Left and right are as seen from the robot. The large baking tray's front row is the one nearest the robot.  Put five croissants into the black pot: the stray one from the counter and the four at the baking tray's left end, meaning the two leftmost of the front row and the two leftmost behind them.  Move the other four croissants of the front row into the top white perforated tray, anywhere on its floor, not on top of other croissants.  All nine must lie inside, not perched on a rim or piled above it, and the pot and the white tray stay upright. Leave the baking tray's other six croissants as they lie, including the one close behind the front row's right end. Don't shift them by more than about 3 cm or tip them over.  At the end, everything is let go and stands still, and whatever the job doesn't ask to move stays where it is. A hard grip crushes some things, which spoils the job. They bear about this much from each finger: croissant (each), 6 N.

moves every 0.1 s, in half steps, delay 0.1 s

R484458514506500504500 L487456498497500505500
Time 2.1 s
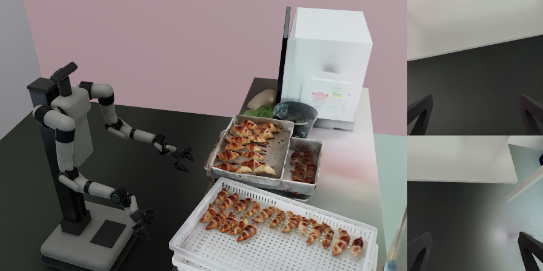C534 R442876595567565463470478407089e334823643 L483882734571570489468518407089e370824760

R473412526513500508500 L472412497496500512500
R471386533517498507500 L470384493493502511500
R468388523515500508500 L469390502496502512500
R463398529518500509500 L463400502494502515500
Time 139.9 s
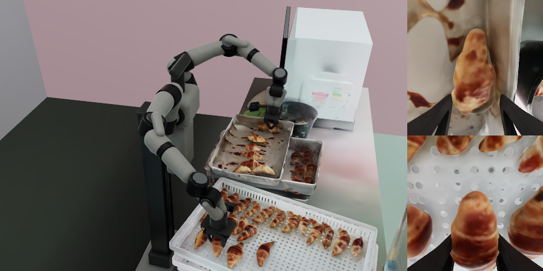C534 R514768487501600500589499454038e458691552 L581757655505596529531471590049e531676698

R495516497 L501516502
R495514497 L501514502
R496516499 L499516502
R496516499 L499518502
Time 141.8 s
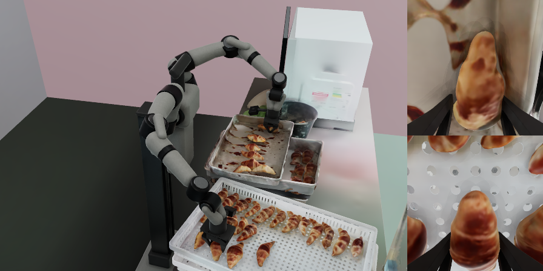C534 R513773486500600500589500454046e459692551 L581762655505596529531471591045e532678698

L501494502498500501494
L500494500
L499494498
L499494498
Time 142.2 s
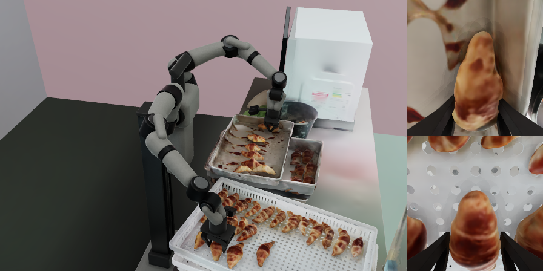C534 R513773486500600500589500454051e459692551 L581762656505596529530471591038e532677699

L499494498
L499494498
L499494498
L499496498
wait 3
R502486499 L499488498
R500474500 L500480500
R500452500 L502464499
R502434499 L502452499
R499422498 L506440498
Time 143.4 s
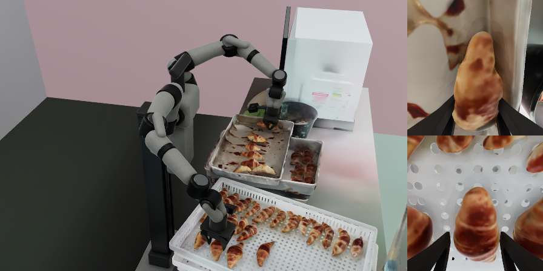C534 R513767487498600500589502454051e458690552 L580757656503596529531472591038e531676699

R504414499 L506434498
R504412499 L506438498
R502414501 L503442497
R498428507501500498539 L503464497
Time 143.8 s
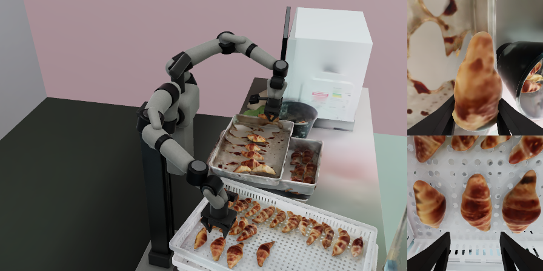C534 R513754487498600500589502454051e455687553 L581747656504596529531472591038e528673698

R494446514501500498539 L503484497
R492460517501500498525 L501498496e493490483
R497464518501500498507 Le492488479
R497470513 L500496494
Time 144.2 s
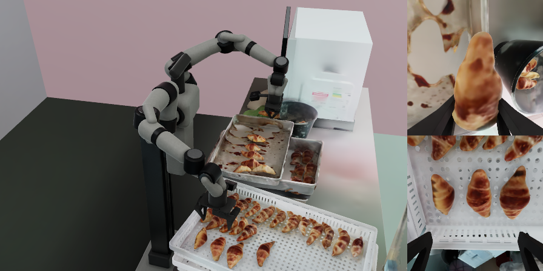C534 R512744488499600499589501454089e452685555 L581744657504596529530471591038e526671697

R499476511 L500492494
R497480511 L501496498
R499480511
R497480511
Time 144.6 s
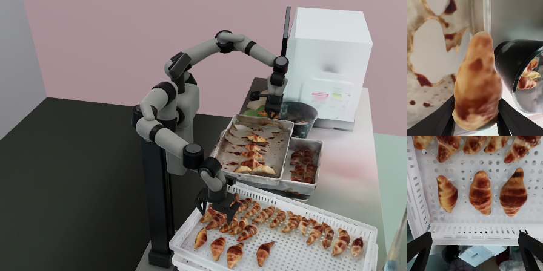C534 R512740490499600499589500454089e450684556 L581744656504596528531472591038e526671696

R496480509
R498484509
R500492506
R500494506 Le495494491
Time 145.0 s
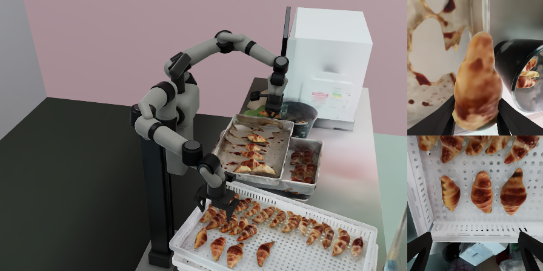C534 R512738491499600499589500454089e449684557 L581743656505596529530471591038e526671695

R499496504 Le495494491
R499494504
R499496504
R499496502
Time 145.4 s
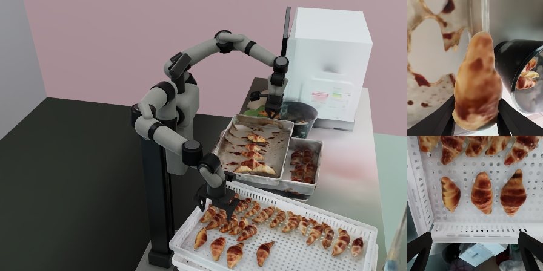C534 R512738491500600499589500454089e449684557 L581744656504596529530471591038e525670695

hold
hold
hold
hold
hold
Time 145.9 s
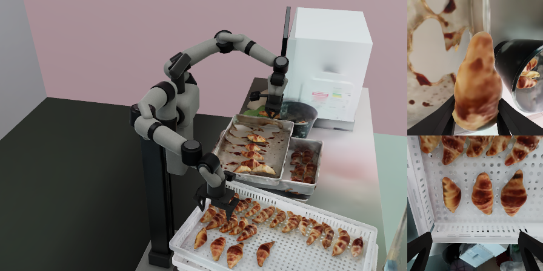C534 R511738491500600500589500454089e449684557 L581744656505596529531471591038e525670695

hold
L512498520497484497500
L525496537492470492500
L534496549489462491500
L533496551488462493500
L530502548488462495500
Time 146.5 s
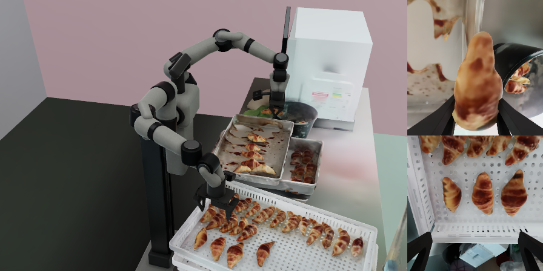C534 R511738491500600500589500454089e449684557 L586743662504597524512476596038e524670699

L532502549488462493500
L531504550488462495500
L530506548488460495500
L531508550489460497500
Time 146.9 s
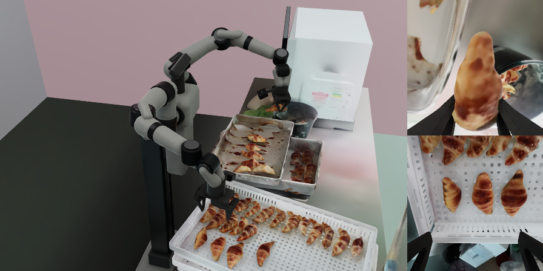C534 R511738491500600500589500454089e449684557 L592744670503599516485484598038e522671704

L529510550489462499500
L529512550489460499500
L529512550489460499500
L529514550490462501500
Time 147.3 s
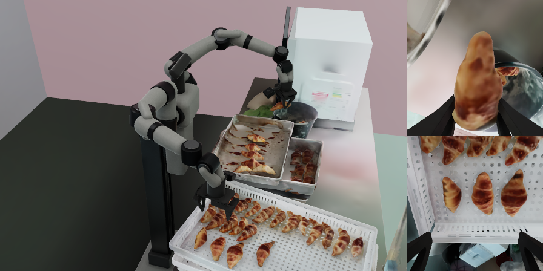C534 R511738491500600500589500454089e449684557 L598745679501600509459492591038e522672708

L531514550490462501500
L527516551490460503500e508518527
L527514551490460503500e508518527
L525514553491460505500
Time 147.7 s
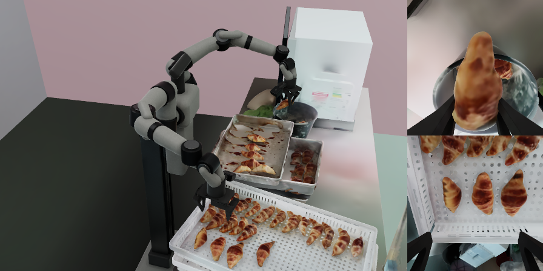C534 R511738491500600500589500454089e449684557 L604747688500600501436499577038e523675712

L527512551491460505500
L526514549491462505500
L526514547491462507500
L524522549492462508500
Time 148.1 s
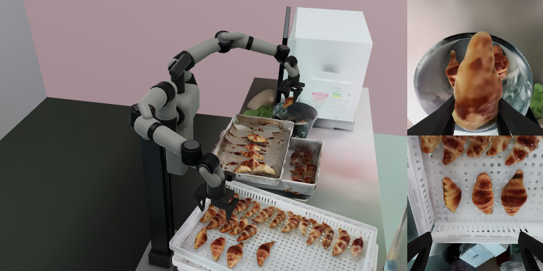C534 R511738491500600500589500454089e449684557 L610749697499600494418503557038e525679715

L522528548492462508500
L514550542492466508500
L508562535494470508500
L505556524495478505500
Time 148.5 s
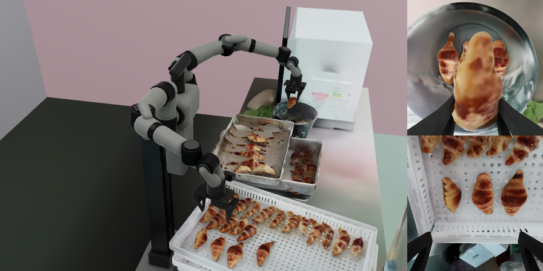C534 R511738491500600500589500454089e449684557 L615756705497599488406502535038e529683716

L499546513497488503500
L495538504499494502500
L492536502
L490534501
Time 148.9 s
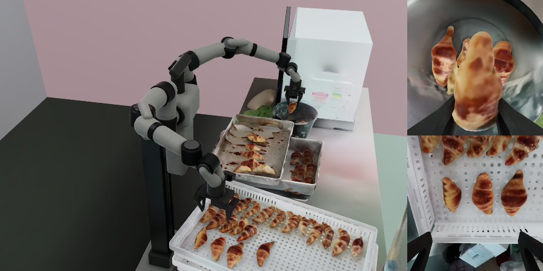C534 R511738491500600500589500454089e449684557 L615764707497599485404501528038e531686716

L490530501
L492524502
L495520504
L493520504e499506513
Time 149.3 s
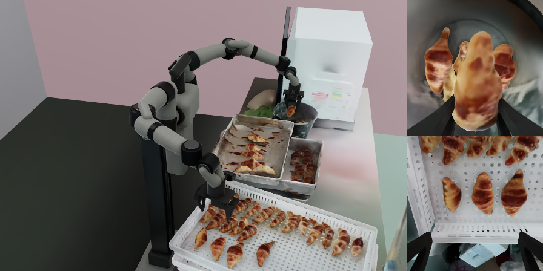C534 R511738491500600500589500454089e449684557 L615769707497599485404501527038e532688717

L492520502e499506513
L493520504
L495514505
L497506505
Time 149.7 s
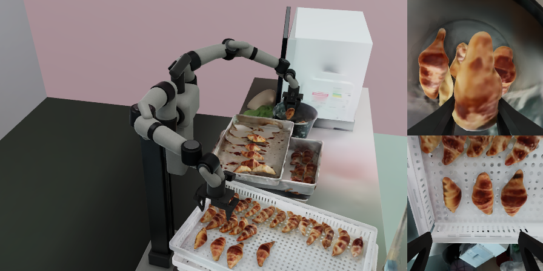C534 R511738491500600500589500454089e449684557 L614772707496599484404501527038e532689718

L497504505
L497504505
L497504505
L497502505
L497502503
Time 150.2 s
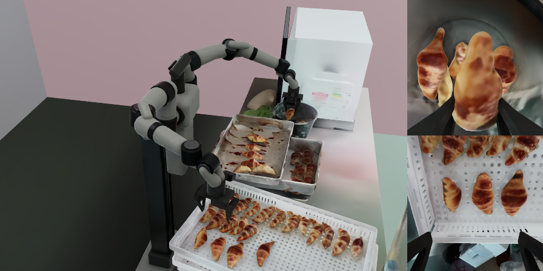C534 R511738491500600500589500454089e449684557 L614773707496599485404500527038e532689718

hold
hold
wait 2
L500504500
L499510498
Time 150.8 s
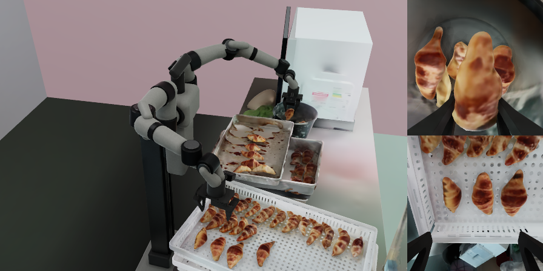C534 R511738491500600500589500454089e449684557 L613773707496599485404500527038e532689718

L499510498
L499510496
L499512496
L499510498500498500500
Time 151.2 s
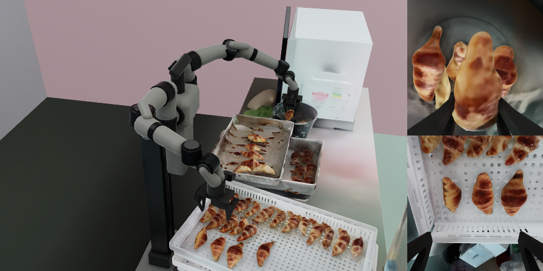C534 R511738491500600500589500454089e449684557 L613775707496599485404500526038e532690718

L499512496
L498512494
L498512494
L496512495
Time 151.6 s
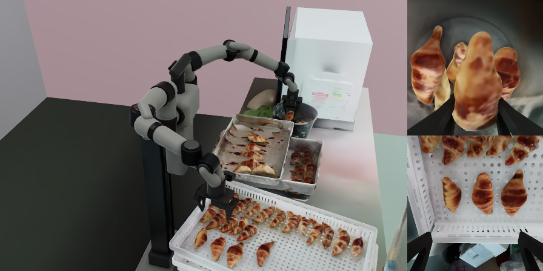C534 R511738491500600500589500454089e449684557 L614777707497599485403501525038e533691718

L499514496
L497512497
L497512497
L499512498
